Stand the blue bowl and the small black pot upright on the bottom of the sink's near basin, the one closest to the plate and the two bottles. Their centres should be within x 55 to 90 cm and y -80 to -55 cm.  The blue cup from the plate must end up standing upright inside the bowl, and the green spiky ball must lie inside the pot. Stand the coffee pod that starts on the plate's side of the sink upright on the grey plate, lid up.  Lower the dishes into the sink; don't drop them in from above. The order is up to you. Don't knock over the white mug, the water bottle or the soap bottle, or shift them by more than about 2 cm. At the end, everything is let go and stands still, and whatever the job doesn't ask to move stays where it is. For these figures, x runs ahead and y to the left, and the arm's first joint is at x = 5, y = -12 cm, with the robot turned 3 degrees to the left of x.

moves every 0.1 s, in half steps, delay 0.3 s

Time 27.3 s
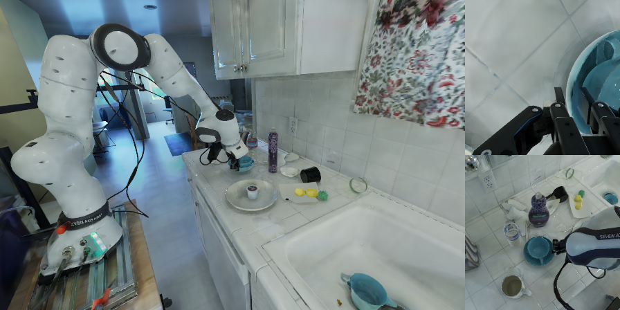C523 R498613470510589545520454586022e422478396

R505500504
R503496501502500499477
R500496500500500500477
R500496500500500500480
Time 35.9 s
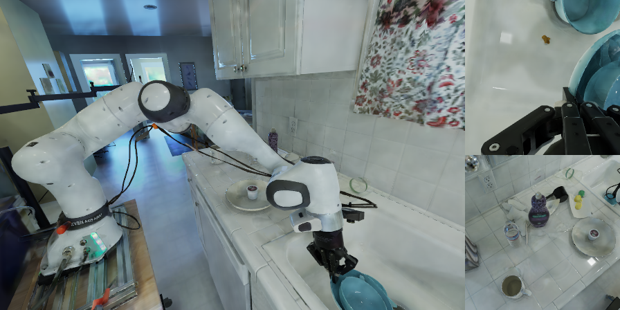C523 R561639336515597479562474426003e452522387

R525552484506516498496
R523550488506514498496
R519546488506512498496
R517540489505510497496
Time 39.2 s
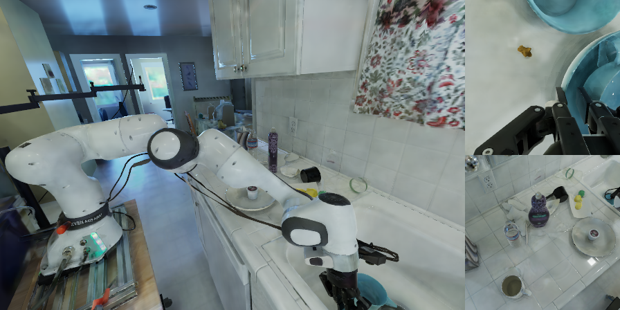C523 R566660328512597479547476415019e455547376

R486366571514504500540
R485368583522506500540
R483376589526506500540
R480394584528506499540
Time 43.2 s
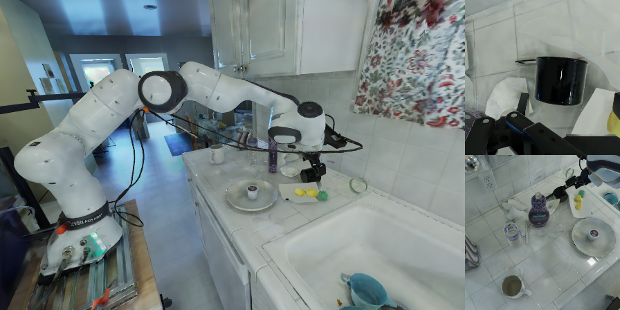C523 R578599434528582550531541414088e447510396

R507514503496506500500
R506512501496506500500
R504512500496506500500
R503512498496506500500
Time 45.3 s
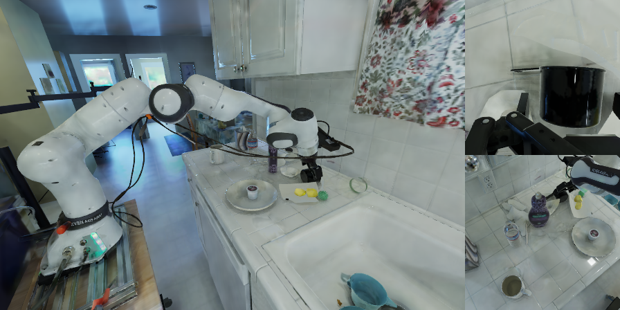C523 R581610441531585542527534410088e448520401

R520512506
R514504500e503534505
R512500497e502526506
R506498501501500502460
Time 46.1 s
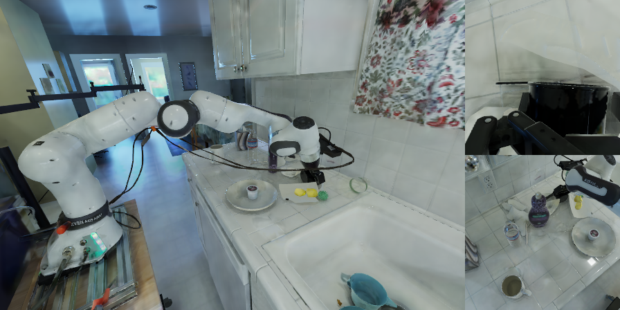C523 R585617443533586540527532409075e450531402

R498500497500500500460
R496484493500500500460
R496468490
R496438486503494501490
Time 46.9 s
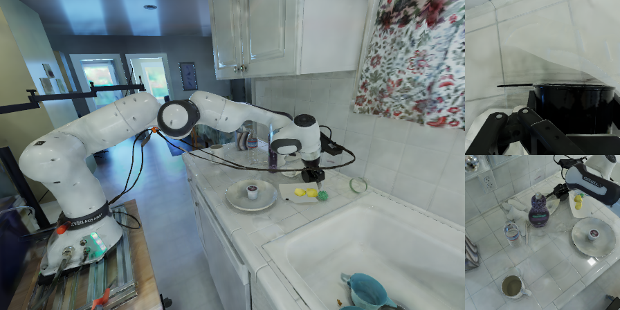C523 R586613443533586540528532409073e450531402

R472392452526454488490
R464408452528454484490
R458418456531454482490
R452438455532454480490
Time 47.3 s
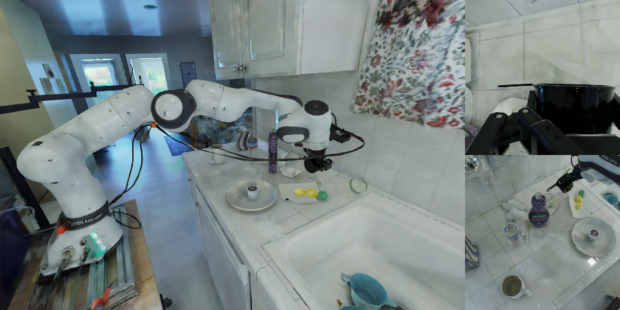C523 R587595438528580554545539420073e450523396

R445450452533456477490
R444470450533458474490
R442484450534460471490
R441498452534464468490
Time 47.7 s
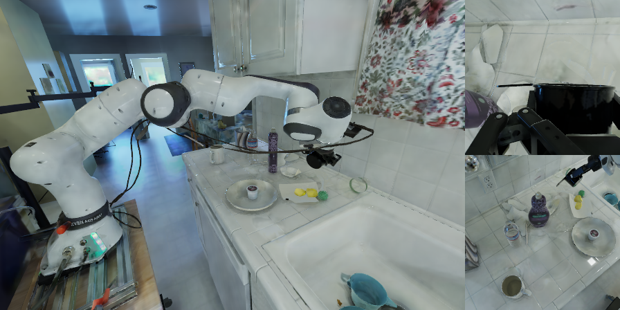C523 R583586430521569570565544438073e451519386

R440506455535466466490
R443514458535468466490
R446520461534470464490
R451528460535474461490
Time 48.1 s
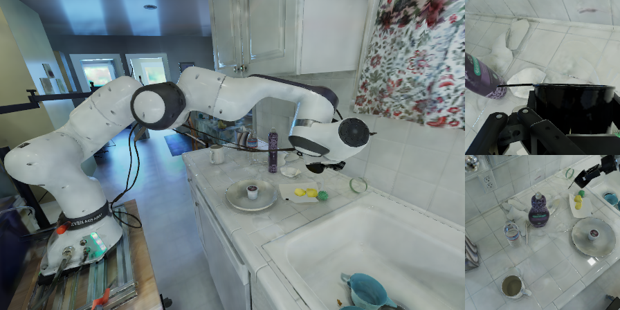C523 R578586422515556582579543456073e452518378

R454536461536476460490
R454542458535480459490
R454544454537482457490
R456544450537484457490
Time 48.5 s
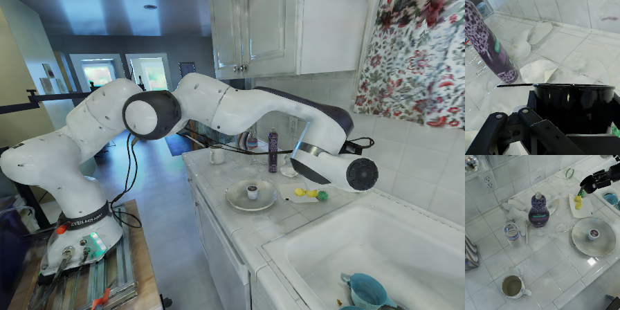C523 R570590414510537592592532477073e453522368

R459540450534488460490
R475528464526492469490
R480524472522494474490
R485520481518494476490
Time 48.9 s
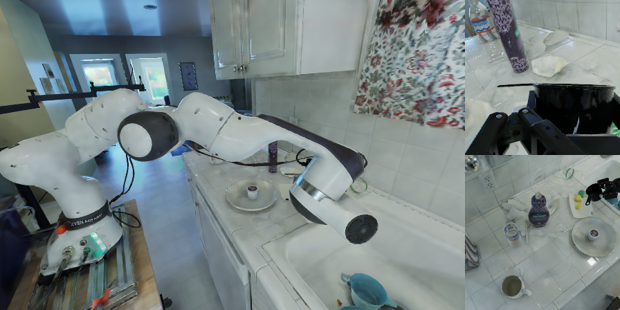C523 R563597406507522597598519489073e453529361

R488518484517496478490
R490518485516496480490
R494512487512498485490
R500512493510500489490
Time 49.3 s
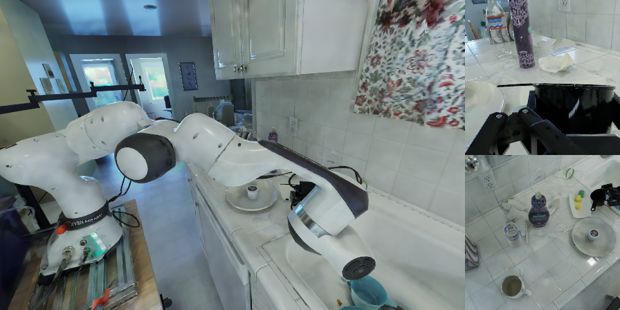C523 R559603401505510599600507494073e453538355

R503510498506500491490
R504510502505500492490
R504512502503500493490
R503514501504500495490
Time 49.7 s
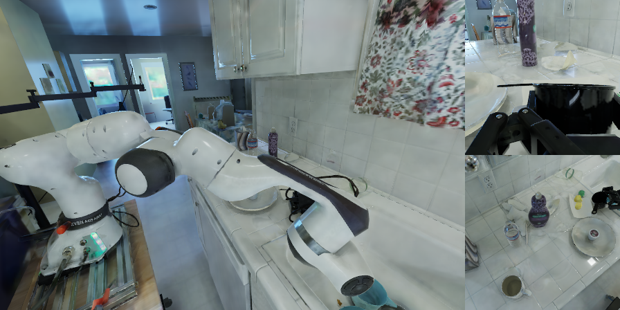C523 R558606399505506600600503495073e452544354

R503512501
R502508499
hold
hold
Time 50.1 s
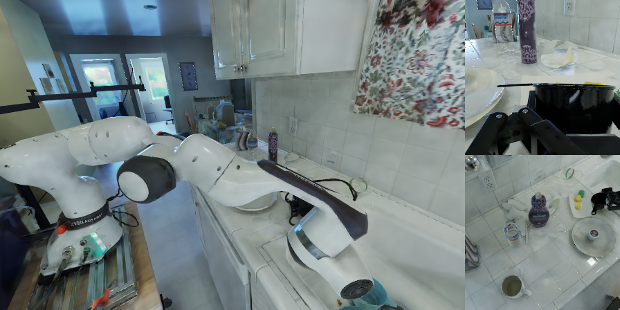C523 R558608399504505600600502496073e452548354

hold
hold
hold
hold
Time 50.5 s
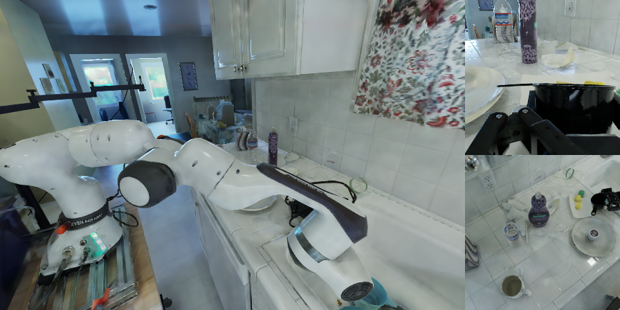C523 R558609399504504600600501496073e452550354

hold
hold
hold
R500502500497500499516
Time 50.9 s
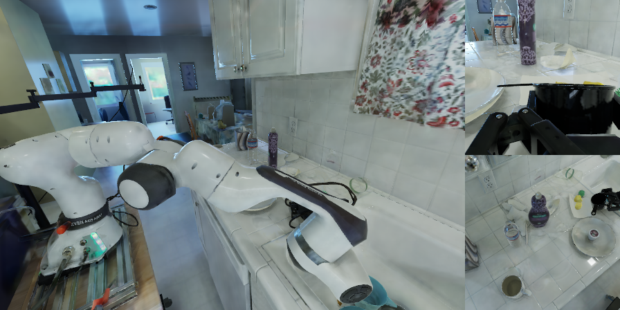C523 R558609399505503600600501495073e452551353

R500502500497500499516
R498496482497500499516
R497490466497500499510
R497480440
R495472422
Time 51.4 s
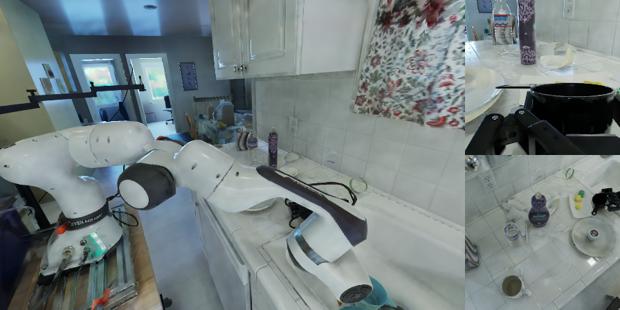C523 R558609399505503600600501495087e452551353

R489468412
R485468410
R485474417490496499500
R486480423477496491500
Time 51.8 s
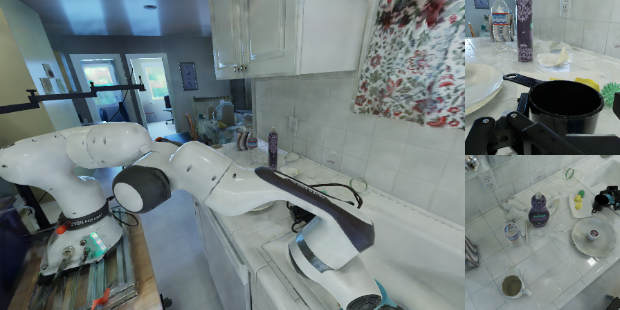C523 R559606389507504600600498493088e450551349

R490480435466496484494
R492474443458496479494
R499468451453496478495
R504468455451498479500
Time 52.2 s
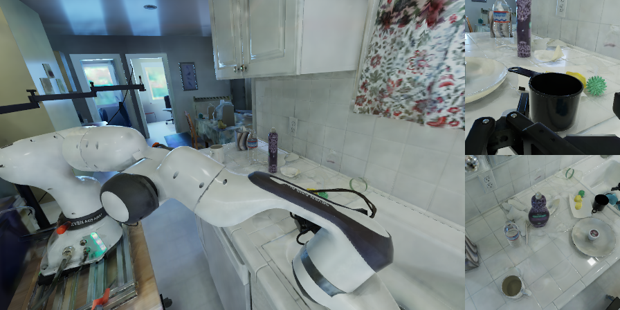C523 R558604375508511599599493493087e449550345

R512472478451498479500
R517476501451496479500
R517486523451496479500
R514492536451494479500
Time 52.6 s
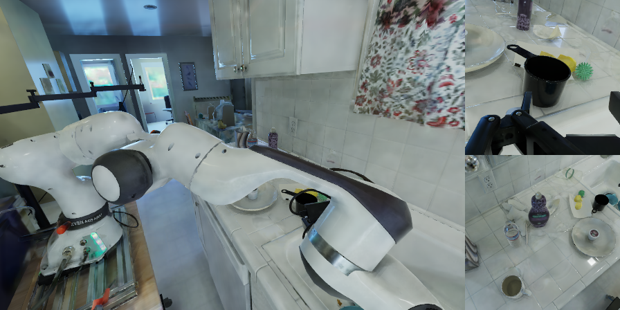C523 R560600368509530595598480497082e449540345

R510496541451494479500
R504498540451494479500
R498498537452492481500
R493496533452492481500
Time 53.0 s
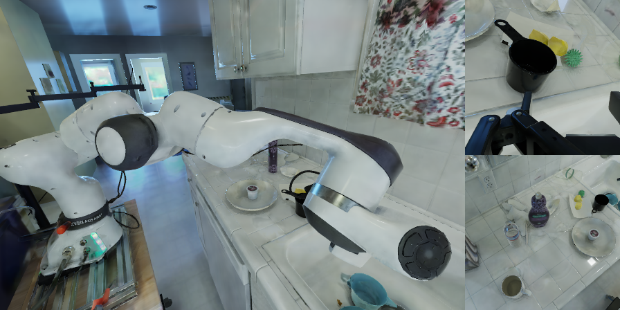C523 R567598370513551585594468505082e451528352

R492496531453490482500
R491496530453488482500
R489496531453488482500
R492496531453486482500
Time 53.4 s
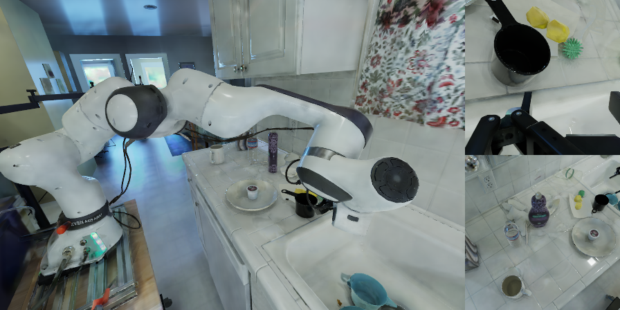C523 R571599377517569571590459518082e451517364

R490496533453486485500
R493496533453484485500
R493496533454482487500e477460564
R495496534454482487500e479468561
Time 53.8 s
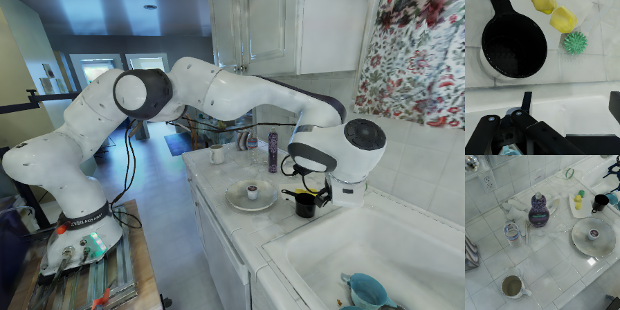C523 R575600384521583551582457537082e449510376

R498496534455480489500
R499496536454482491500
R500498540455482493500
R504502543454484494500
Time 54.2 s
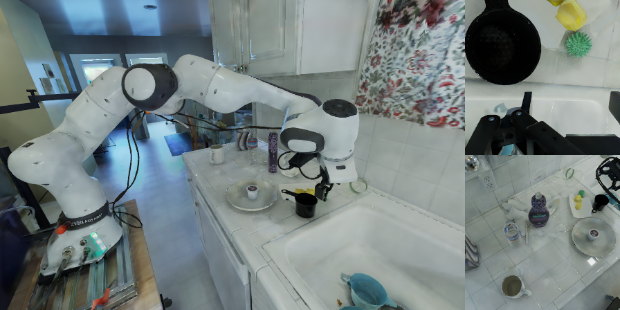C523 R577600391524592532573462556082e448508385

R504516547454484494500
R504526547455484496500
R503524531467490497500
R509524525470492498500
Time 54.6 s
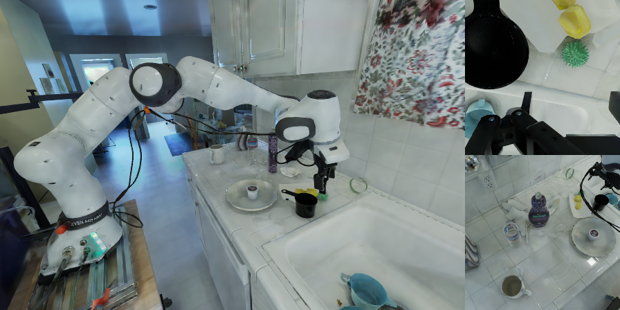C523 R578600398525596515564472571082e446508393

R511520517473494498500
R511516514473496498500
R511514517477496498500
R508510512483500499500
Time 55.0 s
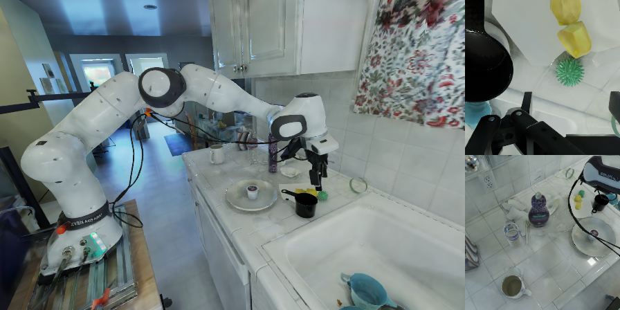C523 R578604406526597500556485582082e445512402

R507508507486500500500
R506508501486502500500
R506508501486502500500
R505510504487502501500
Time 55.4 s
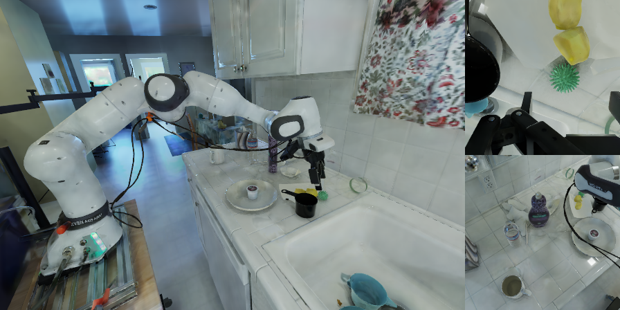C523 R579607409527596492552492585082e445516405

R503512505487502501500
R500510504489502502500
R497504499491504501500
R495500496494506502500
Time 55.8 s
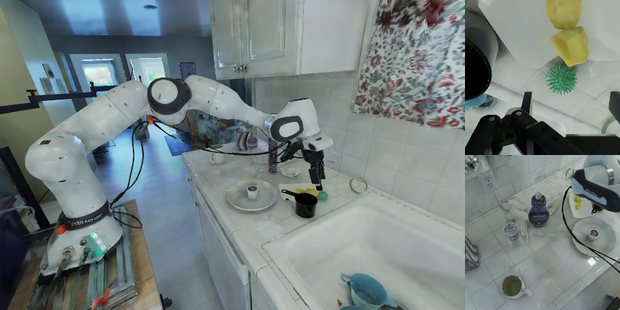C523 R580608411529595488550496586082e446519407

R496496493495506503500
R496494493497506502500
R496496493497508502500
R494496494497506502500
